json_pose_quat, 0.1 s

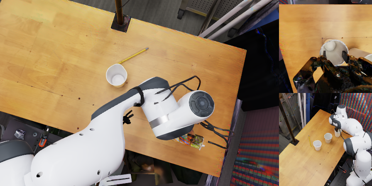R 468 -367 118, -3 2 -100, -8 100 2, 48. Camera 321 -256 1063, 19 6 -98, 39 -92 2
{"arm": {"position": [0.468, -0.367, 0.118], "rotation": [0.012, 0.042, -0.999, -0.012], "gripper": 0.048}}

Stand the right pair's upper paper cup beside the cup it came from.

{"arm": {"position": [0.469, -0.367, 0.114], "rotation": [0.001, 0.042, -0.999, -0.002]}}
